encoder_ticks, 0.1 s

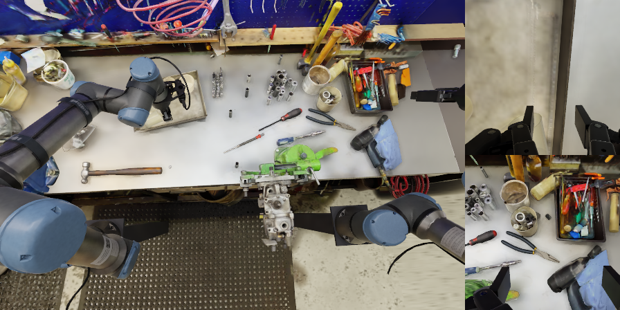R joints -72 -53 -112 -76 82 14, 371 -574 424, 51 2 -86, 3 -100 -1, 88. L joints -107 -106 -105 -59 91 58, 495 234 111, 2 1 -100, -97 -25 -3, 42. Camera 74 10 985, 25 -4 -97, -6 -100 2
1234,1448,775,1182,2984,2212,88,828,844,858,1382,3085,2703,42

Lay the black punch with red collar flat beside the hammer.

1234,1448,775,1182,2984,2212,88,705,743,971,1364,3080,2546,42
